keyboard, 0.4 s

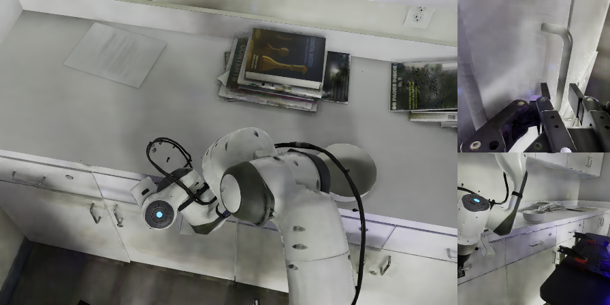R -214 1363 694, -14 85 51, -16 49 -86, 28. Camera 1239, 0 84 54, 100 0 0

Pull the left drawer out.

> a1 r2 s4 x28
